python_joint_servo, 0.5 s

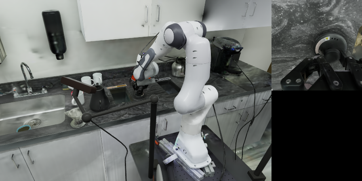R joints 12 10 -1 -139 -7 161 17, 532 107 39, 20 0 -98, 2 100 0, 38. Camera -610 534 763, 82 -28 -50, -33 -95 0
arm.servo_j([0.211, 0.167, -0.010, -2.426, -0.114, 2.805, 0.294])
arm.gripper.move(0.038)

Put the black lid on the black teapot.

arm.servo_j([0.209, 0.103, -0.005, -2.425, -0.101, 2.740, 0.281])
arm.gripper.move(0.000)
